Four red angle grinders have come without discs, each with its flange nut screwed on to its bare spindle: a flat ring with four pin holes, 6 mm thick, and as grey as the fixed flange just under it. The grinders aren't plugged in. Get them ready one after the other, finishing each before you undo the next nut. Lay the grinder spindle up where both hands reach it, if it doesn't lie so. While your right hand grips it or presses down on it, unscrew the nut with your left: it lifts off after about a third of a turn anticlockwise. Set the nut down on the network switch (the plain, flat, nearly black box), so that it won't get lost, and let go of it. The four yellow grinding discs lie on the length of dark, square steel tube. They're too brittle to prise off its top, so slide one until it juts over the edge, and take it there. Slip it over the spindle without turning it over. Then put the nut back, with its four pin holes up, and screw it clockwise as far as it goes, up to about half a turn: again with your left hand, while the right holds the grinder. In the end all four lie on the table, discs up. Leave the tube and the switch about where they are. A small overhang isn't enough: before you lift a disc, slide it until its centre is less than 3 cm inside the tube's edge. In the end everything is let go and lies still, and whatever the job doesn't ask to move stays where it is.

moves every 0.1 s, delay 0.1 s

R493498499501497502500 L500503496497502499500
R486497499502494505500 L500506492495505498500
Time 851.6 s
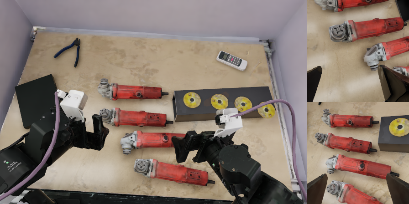C566 R531649291462542582591533525094 L459661300532563571595481475095

R479509497505484497500 L485513490488503500500
R475522497508475489500 L469519490482500503500
R475534497513466477495 L447519499473494507500
R477537499517460470495 L435515507466490509500
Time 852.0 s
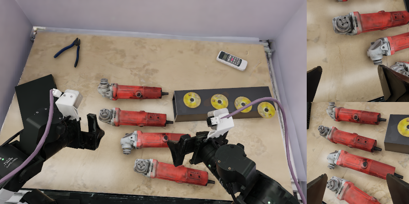C566 R526656290452546575588524541093 L450667299527574562596479483095

R478535501520456466481 L430505514463489510500
R479533503522454465485 L429505514460490510500
R479533503522452464481 L431506510459492508500
R480535503523451464491 L432502511461493507500
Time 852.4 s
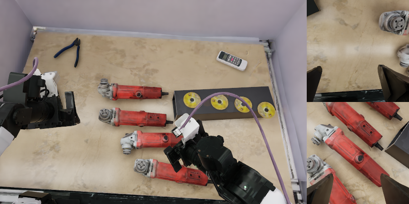C566 R521670290444559558566489574073 L427670309508594532599488511095

R477530506525451466494 L439501516468494505500
R472526510526451469500 L445503518473496504500
R472523508521460477500 L457502511481498503500
R474520507515470485500 L465499505488500503500
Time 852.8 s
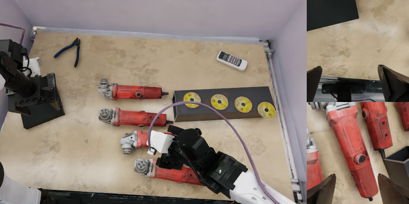C566 R517685292447574541515461591067 L408674321503600506597496523095

R479508507511481494500 L478496497492502502500
R483501506508489499500 L485493494495503502500
R486494504506493502500 L492493495497504501500
R487492503505495504500 L495495495497504501500
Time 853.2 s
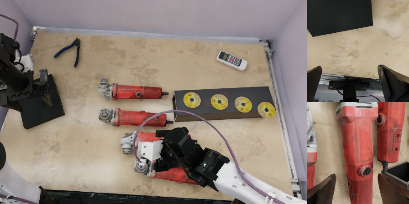C566 R515689293448576539504456590067 L404673322502600503597498524095

R489492501504496504500 L496495495497503501500
R490493501503497503500 L496496496497502501500
R491494500502497503500 L496496496498502501500
R491495499502497503500 L496496497498502501500
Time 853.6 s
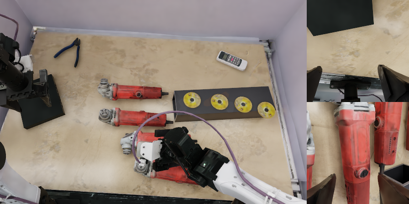C566 R514688294447575540503455589067 L404673321502600502597498523095

R492495500502497503500 L496496497
R494496500501498502500 L497497497
R497498500 L498499498
hold
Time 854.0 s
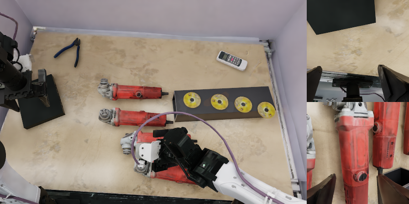C566 R513687294444573539502454589067 L403672321501600501598499521095

hold
hold
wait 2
R494498504502500503500
R488498509504500505500
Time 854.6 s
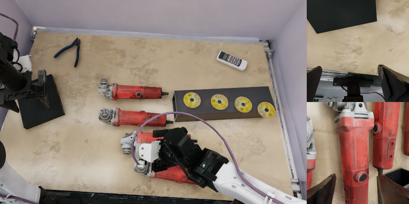C566 R512687294444573539502454589067 L403672320501600500598499521095

R484507511504500505500
R483517512502500503500
R486528510500500500500
R491534509498501498500
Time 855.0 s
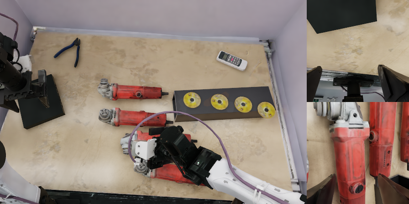C566 R508691297442571540503452588067 L403672320501600500598499521095

R495528507
R498521505499501499500
R500511503
R502506501
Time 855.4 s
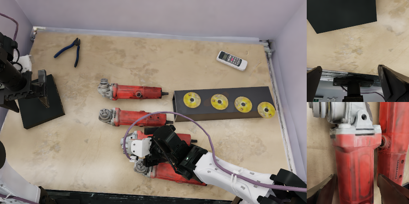C566 R505698299444573539502453588067 L403672320501600500598499521095

R504505500
R505505499
R505506499
R506506499
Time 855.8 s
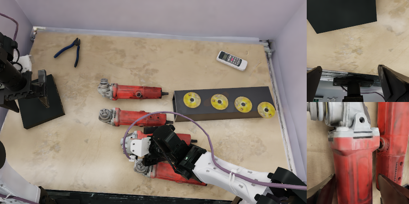C566 R505698299443572540502453588067 L403672320501600500598499521095

R506506499
R505505499
R504504499
R502502500
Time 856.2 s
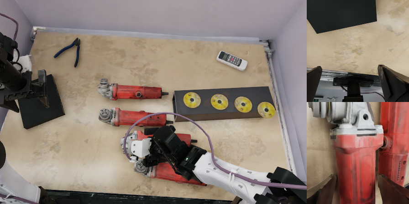C566 R506699299444573539502453588067 L403672320501600500598499521095

R502501501
hold
hold
hold
R500500500500500500460
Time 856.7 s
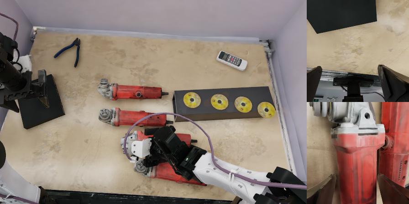C566 R506699299444573539502453588062 L403672320501600500598499521095

R500500500500500500460
R500500500500500500460
R500500499499500500460
R500500499499500500460
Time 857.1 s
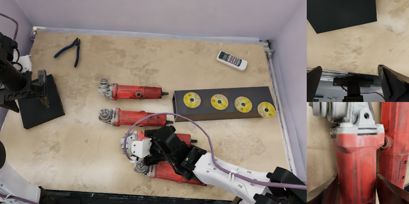C566 R506699299444573539502453588057 L403672320501600500598499521095

R486476512507500508490
R472452525515500516490
R470439527517500518490
R467427529519500519490
R471417526517500517490
R474407523515500515490
R465392520508497517490
R453379518502494521490
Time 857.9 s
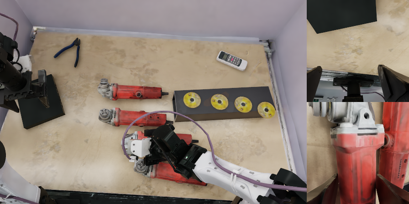C566 R507696298447577536499457590057 L403672320501600500598499521095

R435379517494493523490
R424387513487494524490
R419409506481496522490
R420433497475497519490
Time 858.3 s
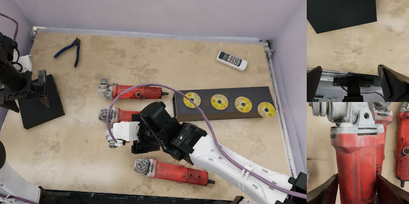C566 R490673302438575522499471596057 L403672320501600500598499521095

R424446485469502518490
R422446476465506519490
R416435471465509525490
R410422470465510530490
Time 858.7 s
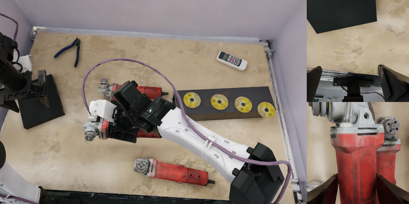C566 R474676301439579502509505599057 L403672320501600500598499521095

R407412473467511536490
R406405475468510540490
R407402476469509544490
R406397477471508548490
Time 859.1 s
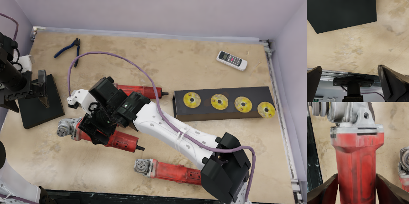C566 R452675296426567491527541587057 L403672320501600500598499521095

R415405472471507548490
R425411468472507548490
R441428464475504542490
R453447461477501536490
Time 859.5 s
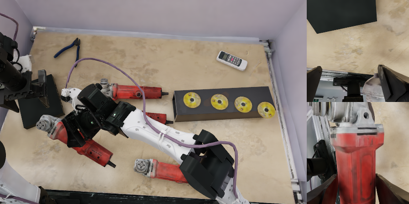C566 R438678292415552491532564569057 L403672320501600500598499521095

R462453470485497531490
R467453479492496528490
R471445489498495526490
R473437496501496525490
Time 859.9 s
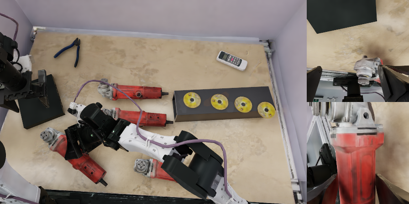C566 R436695285416553487539575554057 L403672320501600500598499521095

R476443498503497522490
R480455499502498517490
R486471498501499512490
R490486498500500507490
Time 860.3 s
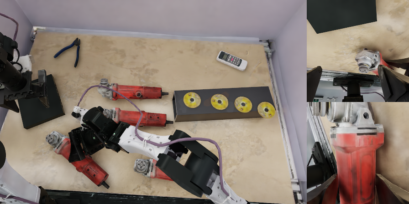C566 R437699284417554485541575552057 L403672320501600500598499521095

R493492498500500505490
R496502497499501502490
R496501497
R496500498
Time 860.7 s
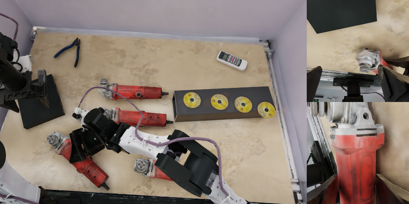C566 R437700283417553485539576552057 L403672320501600500598499521095

R496500498
R496500498
R496500498
R496500498
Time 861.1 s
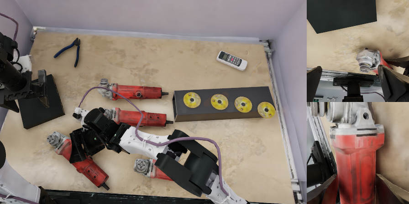C566 R437700283417553485539576551057 L403672320501600500598499521095

R496500498
R496500498
R496500498
R497500498
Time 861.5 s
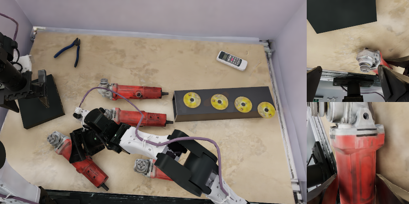C566 R437700283416552485539577550057 L403672320501600500598499521095

R497500498
R498499498
R498499498
R498499498
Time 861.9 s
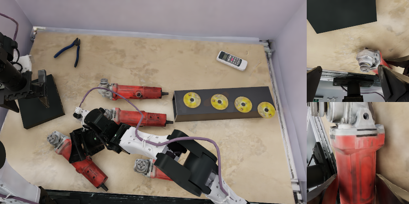C566 R437700283416552485539577550057 L403672320501600500598499521095

R498499498
R498500498
R498499498
R498499498
R498499498
R498499498
R498499498501499500514 L502500500
R498499498501499500514 L503501500501501501500
R498499498501499500514 L511501491502506501500
R502503499 L520502482502511501500
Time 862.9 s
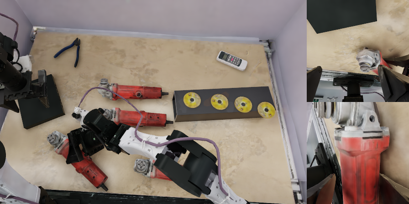C566 R435699283415550485537578550070 L404674318502600497598499521095

R504504500 L532499470503521501460
R504504500 L540491466506531501460
R507503499499499497500 L540491469509534501463
R511502498498498496500 L536495474509532501490
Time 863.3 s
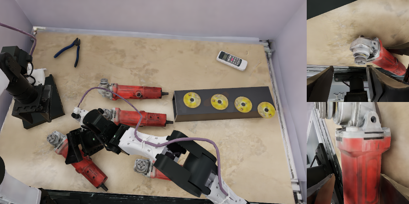C566 R435699283415551485538578550070 L414674307501600496600498500053

R523499514503504493500 L523505483507522501494
R536496530507511490500 L514513489504514500500
R555487529523516485500 L505513497503508500500
R570478524538520480500 L502509501503505500500
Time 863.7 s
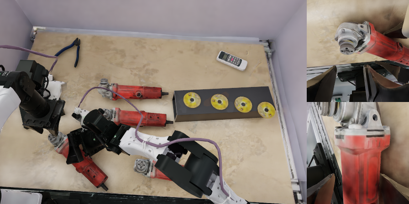C566 R439699284417555491543573553070 L420678299501600496599498484047

R576473512550520476500 L502502506505504500500
R573469502558519474500 L502499506505504501500
R548469476555511478500 L502498505504504501500
R528468458550505482500 L502498504504504500500
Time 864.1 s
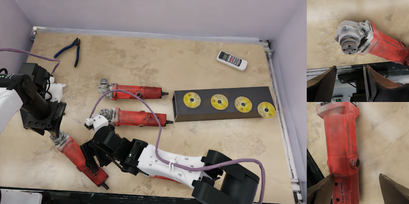C566 R458692279433568531564531570071 L420679299501600497599498483047

R508476467536502489500 L501498504504504500500
R500485482525504494500 L501498504504504500500
R504491506515507497500 L501498503503503500500
R505495520509508499500 L501497502503502500500
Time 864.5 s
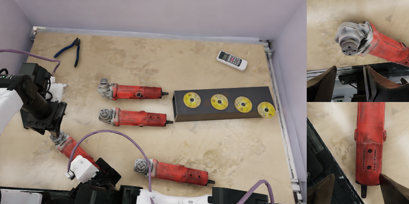C566 R456689264438563547562502578071 L420679300501600499598498481047

R506497520505507499500 L501498501
R504495515503505500500
R504494514502504501500
R503493513502504501500
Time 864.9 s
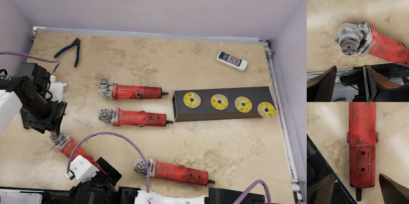C566 R457690265440563549563500577071 L420678300501600500598499480047

R503493512502504501500
R503493512502504501500
R503493511501503501500
R502494509
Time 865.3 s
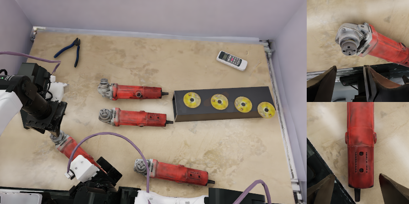C566 R457690266441563551564499576071 L420678300501600500598499480047

R501494506
R500494503
R500494500
R499494499
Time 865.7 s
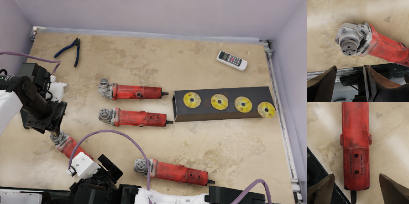C566 R458690267442563552566498575071 L420678300501600500598499480047

R499494499
R499494499
R499494499
R499496499
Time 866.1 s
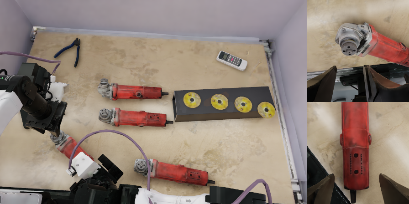C566 R458689267442562552566499575071 L420678300501600500598499480047

R499498499
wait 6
R496502501500500502500
R492503501501500504500
R492513502501500504500
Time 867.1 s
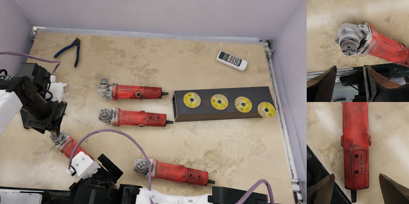C566 R457687267440561552566500575071 L420678300501600500598499480047

R492523502501500504500
R498538502500500500500 L500502503
R505553500500500496500 L499504505501500501500
R508551500500500494500 L499509506
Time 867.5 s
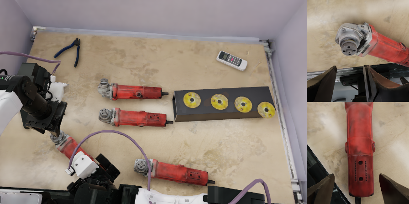C566 R455691268438559552566501576071 L420678300501600500598499480047

R508542500500500495500 L499512507
R505527500 L499516506
R504519500 L499518505
R504518500 L499517504
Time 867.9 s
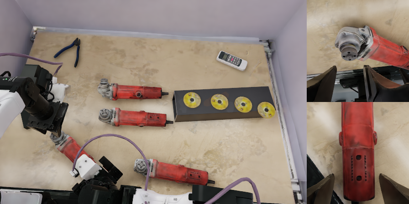C566 R456697268439560552566500576071 L420683300501600499598499480047

R506519500 L499516502501500500500
R507520500500500497500 L499512503
R507520500500500496500 L499509503
R506518500499500496460 L499505504
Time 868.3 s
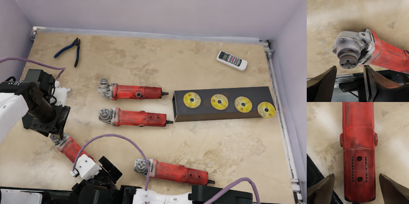C566 R457699268440560552565500576071 L420686300501600499598499480047

R503511500500500498460 L499503504
R501503500500500500460 L499501503
R500502500499500500460 L499501503
R501502500499500500460 L499501502
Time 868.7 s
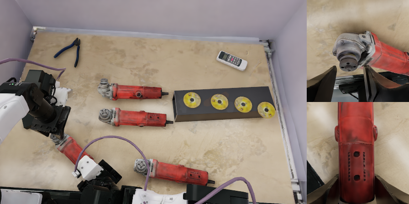C566 R457701268441561553566498576050 L420687300501600500598499480047

R501502500499500500460 L499501502
L499501501
hold
hold
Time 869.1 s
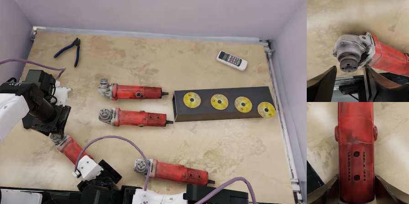C566 R457701268441561553566498576050 L420687301501600501598499480047

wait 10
L499500500
L499500501
L499501501
hold
hold
L499501501
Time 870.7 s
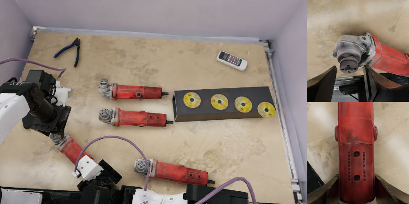C566 R457701268441561553566498576050 L420687301501600500598499480047

hold
hold
hold
hold
hold
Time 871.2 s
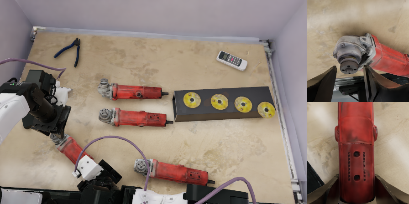C566 R457701268441561553566498576050 L420688301501600500598499480047

hold
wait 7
L500500500499500500460
L500500500499500500460
L500500500499500500466
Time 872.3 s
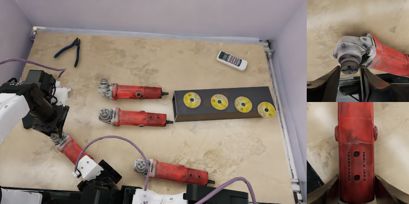C566 R457701268441561553566498576050 L420688301501600500598499479027

L500499500499500500475
L500499500499500500475
L501499500499500500475
R500501500 L500500500499484500490
R500500500 L499500500500468499490
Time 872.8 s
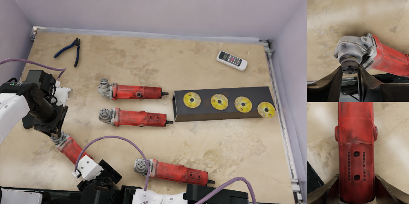C566 R457701268441561553566498576050 L420688301501600500598499480027

L499500500500447499490
L499500500500432499490
L499499499499423500490
L499499499499419501490
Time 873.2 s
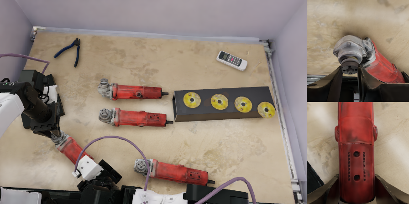C566 R457701268441561553565498576050 L419688301503600500595498531027

L500499498499417501490
L500498498500416502490
L500498498500415502490
L501498498500415502490
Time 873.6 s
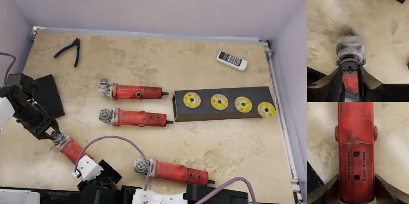C566 R457701268441561553565498576050 L419688300502600500548499588027

L501499498500422501490
L501500498500428501490
L501501499499449500490
L501501499499467500490
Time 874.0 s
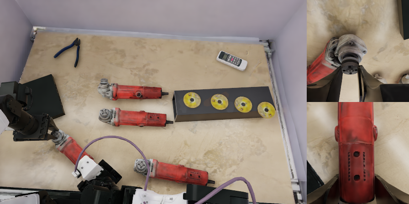C566 R457701268441561553565498576050 L419687300500600501484499599027

L501501499499482500490
L501501500500489500490
L501501500501493500490
L501501500501495500490
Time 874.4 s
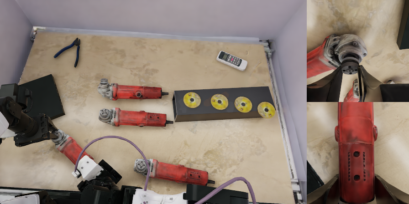C566 R457701268441561553565498576050 L419687299500600499472501596027

L501501500501496500490
hold
hold
hold
